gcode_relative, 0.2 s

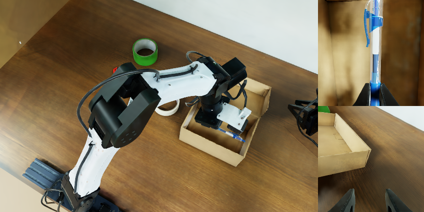R 535 -161 93, 40 82 -41, 85 -49 -16, 33. L 374 27 62, -1 -28 -96, -100 0 1, 10. Camera 1 10 811, 41 23 -88, 49 -87 0

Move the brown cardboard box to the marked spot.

T1 G91 G1 X0.4 Y-0.2 Z-0.4 A0.1 B0.0 C-0.4 S33.5
T2 G91 G1 X0.1 Y0.0 Z-13.9 A-0.2 B-0.1 C0.0 S0.0
